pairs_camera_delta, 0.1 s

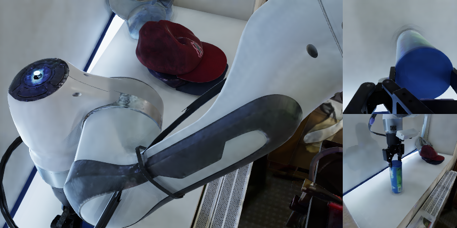R -147 182 683, 0 64 76, -29 73 -62, 74. Camera 848, 0 -64 -77

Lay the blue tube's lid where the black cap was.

position x=+2 y=+3 z=+4 rotation rx=-2.2 ry=-0.5 rz=+0.4 grip=-40
